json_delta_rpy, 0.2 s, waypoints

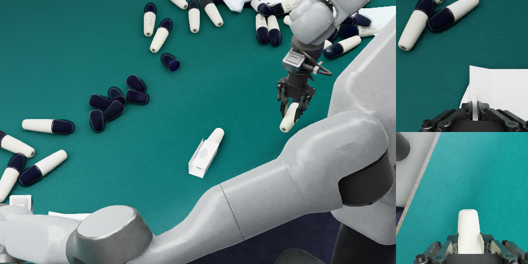R 324 -234 93, 3 4 -100, 99 13 3, 30. L 593 368 42, 37 -45 -81, -77 -63 0, 9. Camera -189 830 1262, 42 -55 -73, -80 -60 0

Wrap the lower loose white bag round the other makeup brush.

{"right": {"position": {"x": 19.5, "y": 14.8, "z": 8.0}, "rotation": {"roll": 0.5, "pitch": -1.0, "yaw": -9.2}, "grip": 0.00}, "left": {"position": {"x": 11.1, "y": -13.4, "z": 1.3}, "rotation": {"roll": -0.1, "pitch": 0.0, "yaw": -0.3}, "grip": 0.00}}
